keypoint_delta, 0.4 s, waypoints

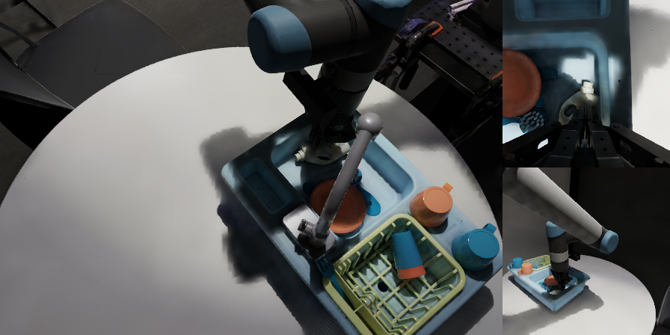R 116 657 399, -14 99 -9, -54 0 84, 1. Camera 753, 0 89 46, 100 0 0

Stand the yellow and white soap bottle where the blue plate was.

R499510498499499504504499497
